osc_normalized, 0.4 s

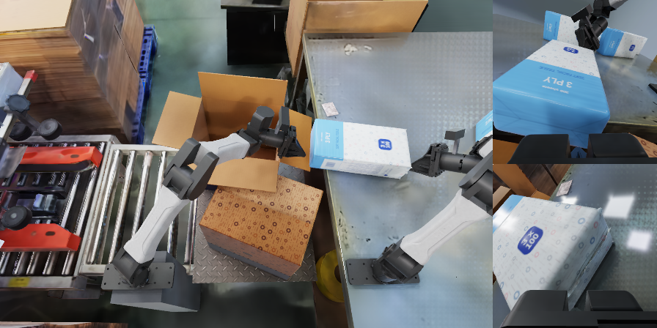R 320 -513 353, 53 63 -56, 43 -78 -46, 0. L 379 -157 353, -14 -97 -20, -96 9 26, 0. Camera -122 46 1212, 48 -1 -88, -2 -100 0

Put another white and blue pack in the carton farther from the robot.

[0.007, 0.170, 0.029, 0.092, 0.027, 0.011, 1.00, -0.073, -0.150, 0.031, -0.020, -0.028, -0.037, 1.00]
